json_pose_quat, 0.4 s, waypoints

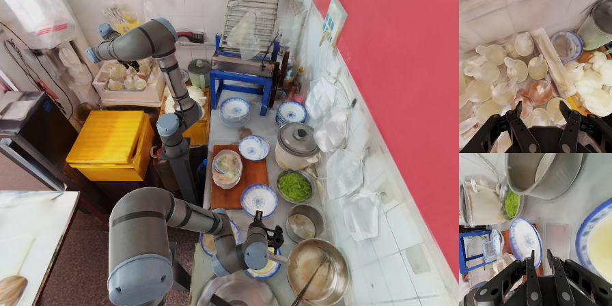R 445 -142 85, 12 67 -73, -13 -72 -68, 32. L -323 828 175, 12 23 -97, 90 -43 1, 84. Camera 321 -504 1091, 0 58 -81, 100 1 0
{"right": {"position": [0.445, -0.142, 0.085], "rotation": [0.364, -0.927, 0.085, -0.031], "gripper": 0.032}, "left": {"position": [-0.323, 0.828, 0.175], "rotation": [0.068, -0.838, -0.530, -0.112], "gripper": 0.084}}

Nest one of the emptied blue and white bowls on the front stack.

{"right": {"position": [0.447, -0.128, 0.069], "rotation": [0.361, -0.928, 0.083, -0.035], "gripper": 0.030}, "left": {"position": [-0.323, 0.828, 0.174], "rotation": [0.067, -0.837, -0.531, -0.112], "gripper": 0.083}}
